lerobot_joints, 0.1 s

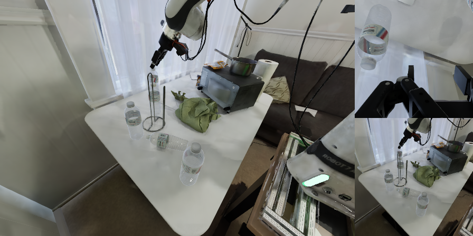R joints -13 33 20 -96 10 155 -38, 786 96 249, 43 29 -85, -53 85 1, 58. Camera 199 505 457, 53 -57 -63, -70 -72 6
{"j1.pos": -12.6, "j2.pos": 32.9, "j3.pos": 20.1, "j4.pos": -95.8, "j5.pos": 10.0, "j6.pos": 154.8, "j7.pos": -37.5, "grip.pos": 67}

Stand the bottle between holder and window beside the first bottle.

{"j1.pos": -23.3, "j2.pos": 24.8, "j3.pos": 31.7, "j4.pos": -107.9, "j5.pos": 15.9, "j6.pos": 151.2, "j7.pos": -58.0, "grip.pos": 67}
